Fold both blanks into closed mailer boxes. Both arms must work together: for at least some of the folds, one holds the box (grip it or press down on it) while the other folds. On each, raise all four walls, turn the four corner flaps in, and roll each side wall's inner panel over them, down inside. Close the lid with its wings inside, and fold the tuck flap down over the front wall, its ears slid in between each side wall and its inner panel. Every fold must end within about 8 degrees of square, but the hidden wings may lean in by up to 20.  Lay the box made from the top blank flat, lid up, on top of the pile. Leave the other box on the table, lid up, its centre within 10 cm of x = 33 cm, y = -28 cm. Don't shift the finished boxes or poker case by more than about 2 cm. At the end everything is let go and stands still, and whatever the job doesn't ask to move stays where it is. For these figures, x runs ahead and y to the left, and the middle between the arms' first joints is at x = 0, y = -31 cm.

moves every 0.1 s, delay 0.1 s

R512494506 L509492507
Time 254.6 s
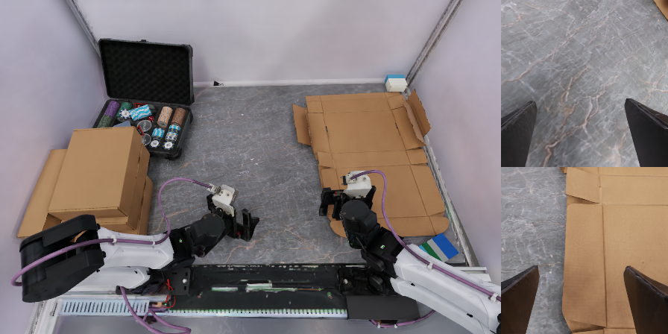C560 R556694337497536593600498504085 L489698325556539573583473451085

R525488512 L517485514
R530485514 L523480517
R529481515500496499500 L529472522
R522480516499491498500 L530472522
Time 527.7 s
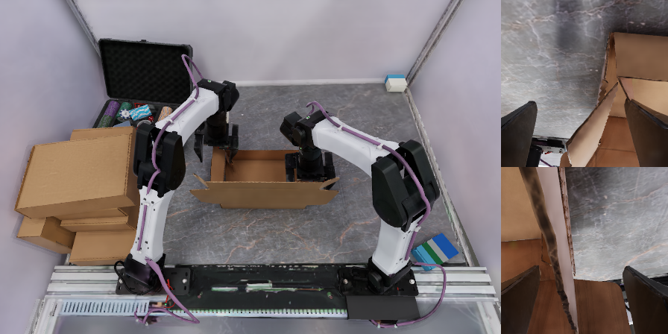C560 R537695338511599495599488497083 L464698369487599493599513500084

R522506500 L492496498
R517506498 L498495499
R511505498 L501497499
R507504498 L502499498
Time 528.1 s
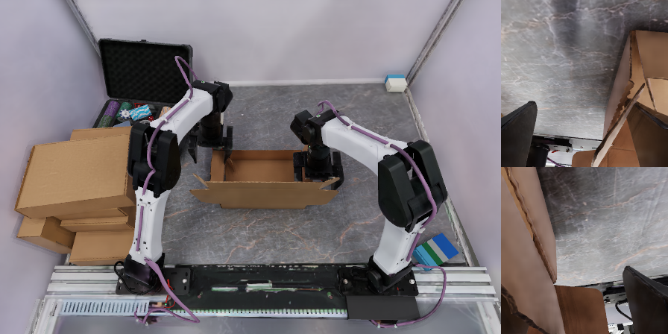C560 R542696339512599494599488496083 L460698368486599493599514500084

R505504498 L502500497
R505504498 L502499497
R496496506 L511491491
R487488514 L520483486
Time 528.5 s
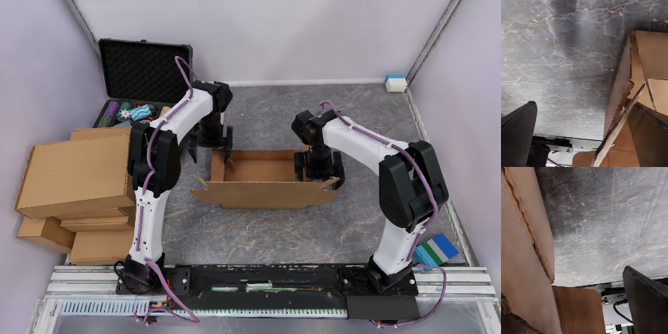C560 R543696339511599495599488497083 L460698368486599493599514499084

R485479525 L520474480
R487476531 L519467475
R494478527496500497500 L515464474
R499479523493500496500 L511463474499497499500
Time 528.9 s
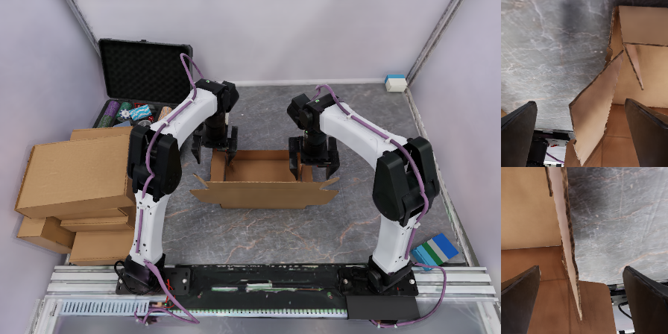C560 R538688349508600501600492496083 L464692364486599494599513497084

R503488512493499496500 L508473480498497500500
R507496502493499496500 L507484486497497500500
R509504491492499495500 L506493491497497500500
R506506491493499496500 L506497494497497500500
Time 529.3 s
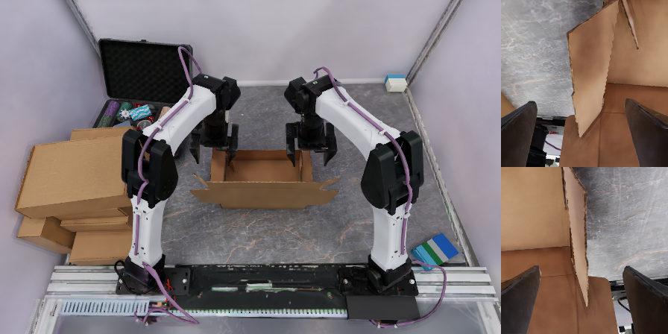C560 R537682355509600499599491496083 L465684360486599495599514497084

R504506495495499497500 L506498496498498499500
R503507498496499497500 L506498496
R502506499497499498500 L506499497
R501504500 L505500497
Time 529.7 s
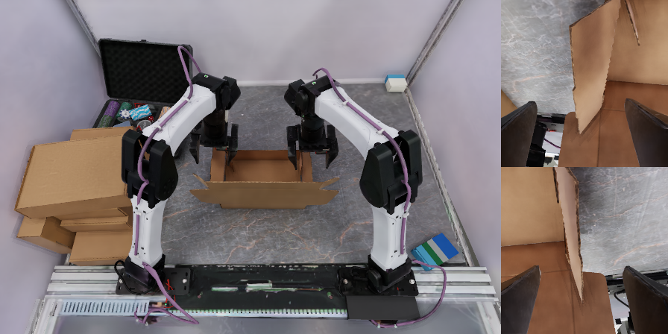C560 R538684354512599495599488497083 L465683359486599494599514498084

L504501498
L502503499
L500503500
L500503501
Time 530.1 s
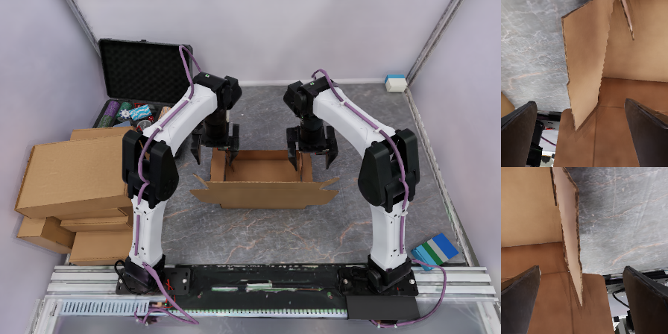C560 R538684353512599494599488498083 L466683359487599494599513499084

L499503501
L499503501
L499503501
L499503501
L499503501
L499503501
L499502501
hold
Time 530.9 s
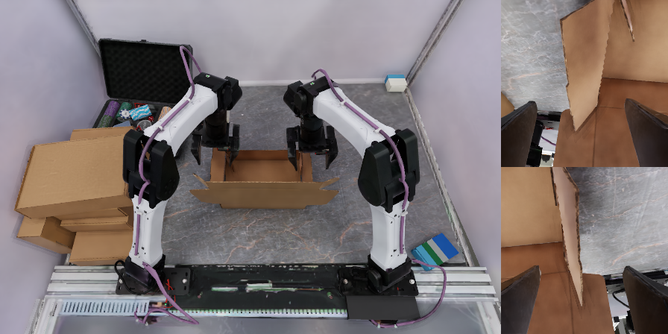C560 R538684353512599494599488498083 L466684359487599493599513499084

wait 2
R497506512502501506500 L503507510502500495500
R494513523504501511500 L507514519504501489500
R491519533506501516500 L511521527506501484500
R488523535507500518500 L511524529506501483500
R486524528505498516500 L509523524505502486500
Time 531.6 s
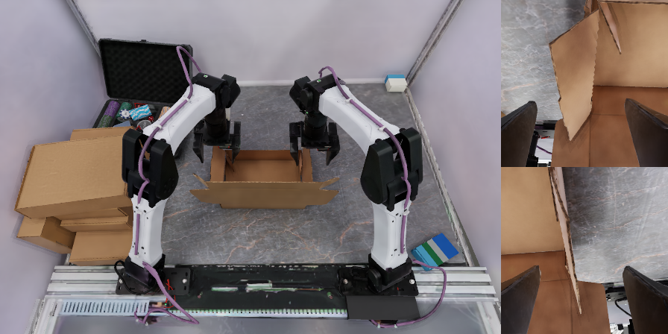C560 R539686359505600499600495495083 L468686363495600496600505500084

R486527518503497512500 L508523517504502490500
R488529508500497508500 L507523510502503494500
R490530503499498505500 L504522506501502496500
R492528502498499504500 L502520505501502497500
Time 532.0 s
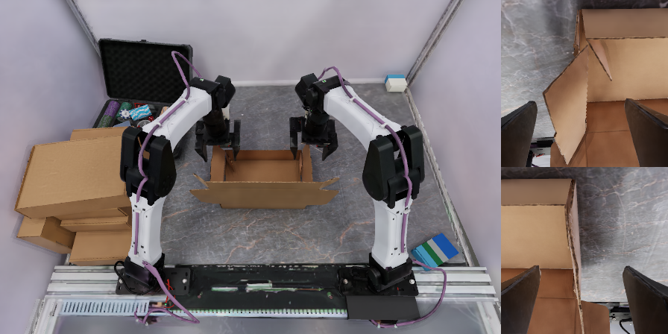C560 R537691365497600504600504496083 L470692367504600499600496499084

R493525502498499503500 L500518504
R494523501498499503500 L500517504
R495522500498499503500 L499516504
R496523499498499503500 L499517503
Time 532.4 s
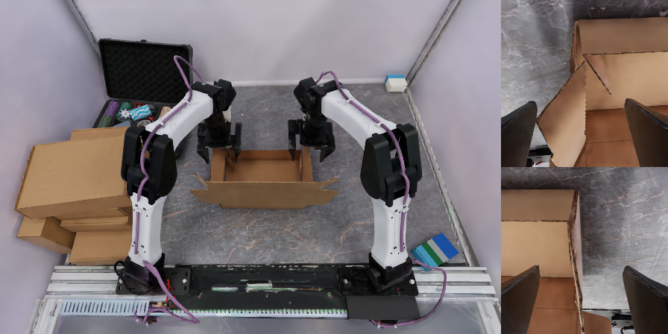C560 R537694366496600504600504496083 L471695367505600499600495498084

R496521499498499503500 L498515502
R496518499498499502463 L497511502500500499463
R497515498498499502463 L497508502500500499463
R497513497498500502460 L497507501500500499460
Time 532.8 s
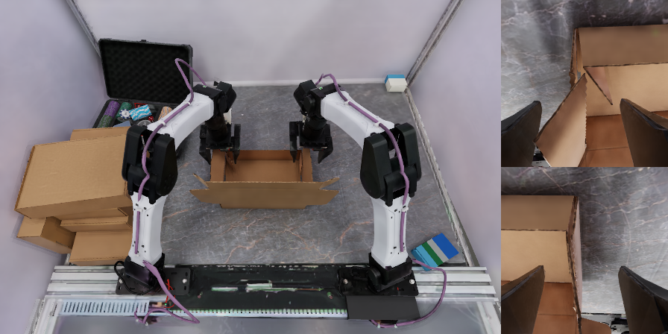C560 R537696367496600504600504497048 L471697368505600500600495498049

R497513497498500502460 L497507500500500499460
R497512496497500502460 L498507500499501500460
R497510497498500502472 L498506500499501499472
R498507499498500502493 L498505500500501500493
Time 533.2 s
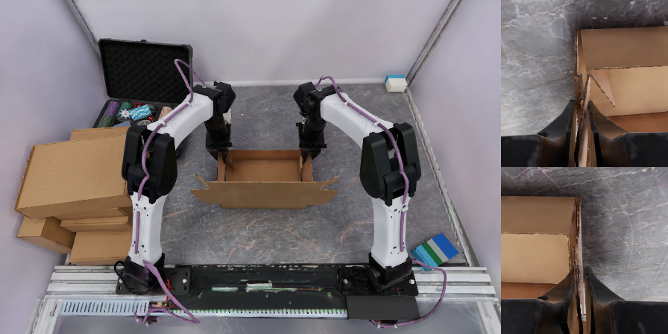C560 R536698366495600504600505497004 L470698368505600500600495498008

R499506498 L498505500500500500493
R500506498 L498504500500500500493
R500506498 L499504500
R500506498 L499504500
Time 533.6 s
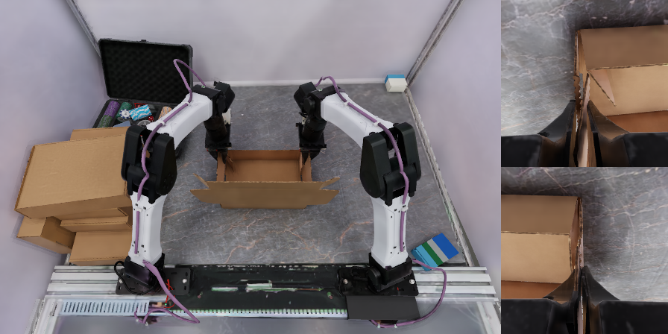C560 R536698366494600503600507497002 L470698368506600499600494497008

R500506498 L499504500
R500506498 L499504500
R500506498 L499504500
R500506498 L499504500
R501506498 L499504500
R501506498 L499504500
R501506498 L499504500
R501506498 L499504500
R501506498 L499504500
R501506498 L499504500500499501515
R501506498 L499504500500499501515
R501506498 L499504500500499501513
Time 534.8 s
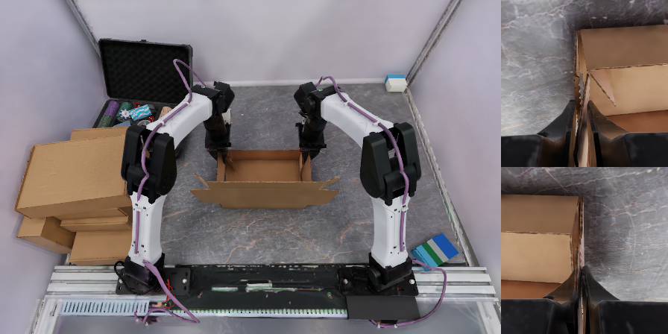C560 R536698366493600503600507497001 L470698368506600499600493497014

R501506498
R501506498
R501506498
R501506498
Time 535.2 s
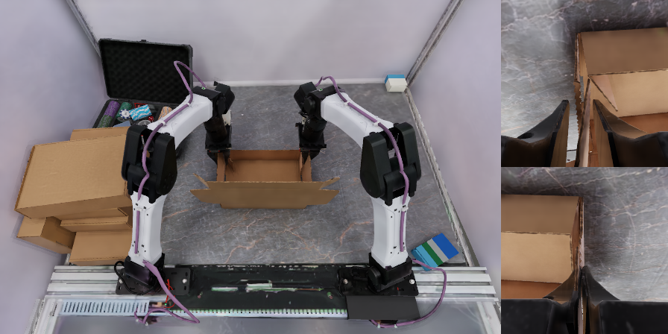C560 R536698366493600503600507497001 L470699368506600499600494497022

R501506498 L499493500503500506513
R501506498 L498487501506500510513
R501506498 L498481501509500515510
R501506498 L500475502512500516500
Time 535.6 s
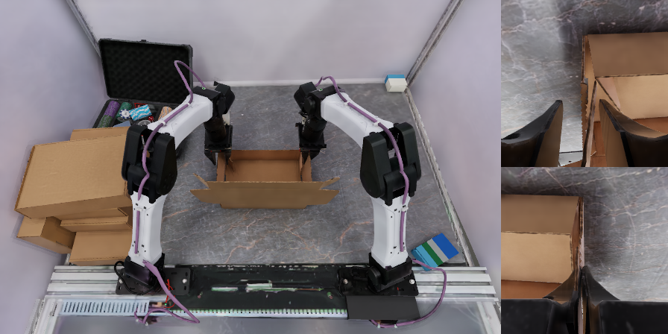C560 R536698366493600503600507497001 L469700369502600501600498498034

R501506498 L502472502510501515540
R501506498 L501471503508500514540
R501506498 L498471503506499512539
R501506498 L496476501504499513512
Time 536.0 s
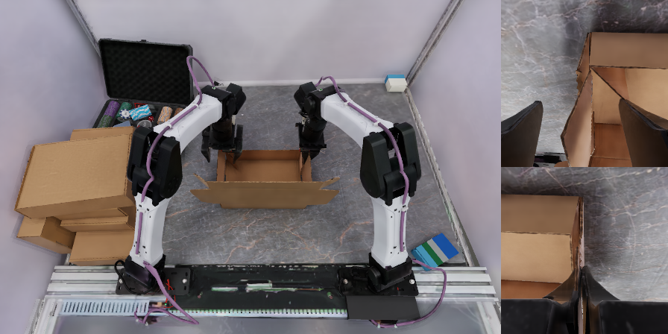C560 R536698366493600503600507497001 L469695369489599508599512497075

R501506498 L500493498501500510508
R501506498 L506506498500500508500
R501506498 L506516498500500506500
R501506498 L504520499500500506500
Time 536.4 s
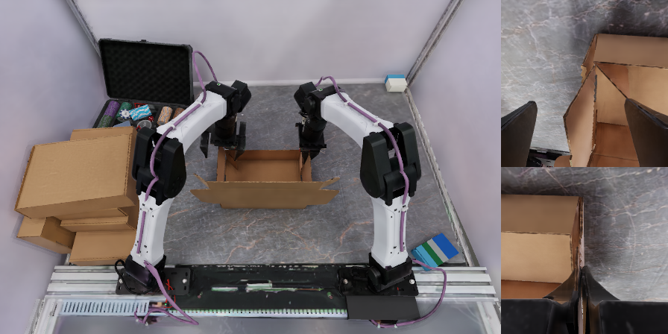C560 R536698366493600503600507497001 L469694370481598510598519497084

R501506498 L501513500502500506500
R501506498 L498508500502500508500
R501506498 L492504500502500512500
R501506498 L486502499502500516500
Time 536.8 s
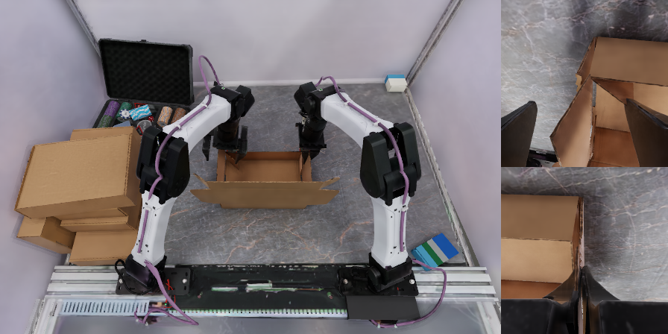C560 R536698366493600503600507497001 L470697369478597509597523497084

R501506498 L480501499502500518500
R501506498 L475501499502500518500
R501506498 L474502501502500515500
R501506498 L476503501501500511500
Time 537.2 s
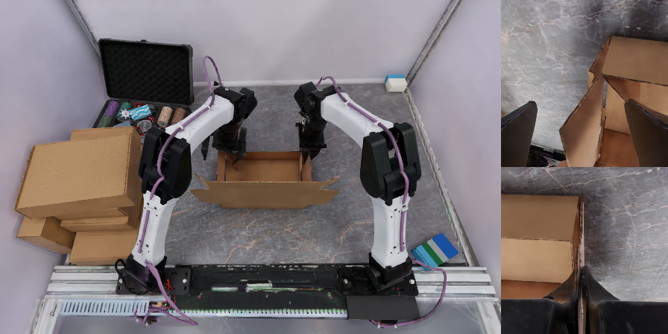C560 R536698366493600503600507497001 L466697369468594511595532496084

R501506498 L484500500501500507500
R501506498 L489498502501500505500
R501506498 L492496503502500503500
R501506498 L495495502502501503500
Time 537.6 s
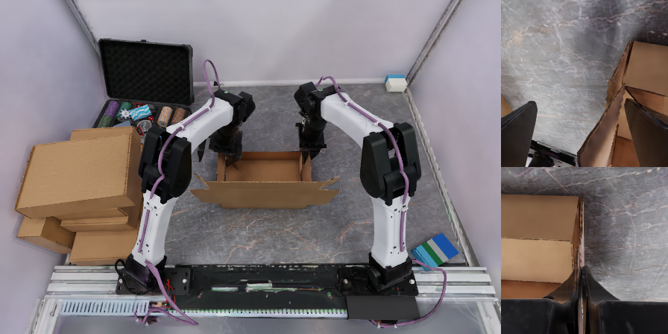C560 R536698366493600503600507497001 L463698369463592510593538497084

R501506498 L505492500501501496500
R501506498 L515488499501501489500
R501506498 L520473495501501482492
R501506498 L522458493501500476492
R501506498 L518443484502501474488
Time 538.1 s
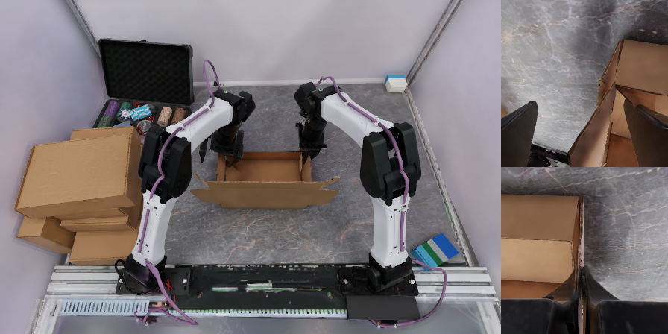C560 R536698366493600503600507497001 L466698368471595508596529497077

R501506498 L515434476503501473494
R501506498 L510441469502502477490
R501506498 L508453465500502481494
R501506498 L506472473498503487500
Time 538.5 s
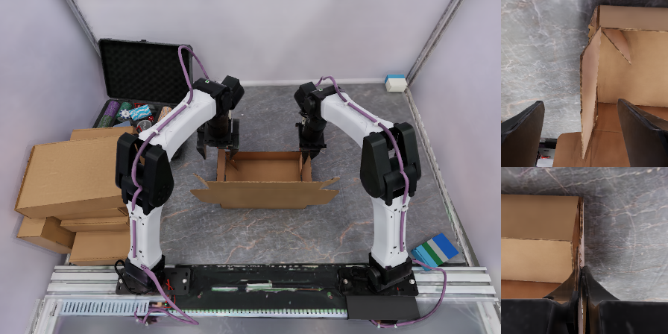C560 R536698366493600503600507497001 L468683364490599512600510500068

R501506498 L505486482497503492500
R501506498 L504491490498502495500
R501506498 L502492493499502497500
R501506498 L502492494499502497500
